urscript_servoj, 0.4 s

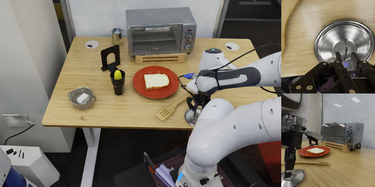R joints 36 -43 -85 -162 -58 125 -139, 238 -167 31, -14 11 -98, -60 -80 0, 26. Camera -303 399 969, 61 -29 -73, -42 -91 0
servoj([0.6324, -0.7539, -1.4847, -2.8242, -1.0052, 2.1882, -2.4257])
rq_move(181)

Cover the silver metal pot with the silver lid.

servoj([0.6359, -0.7454, -1.4890, -2.8246, -1.0171, 2.2025, -2.4084])
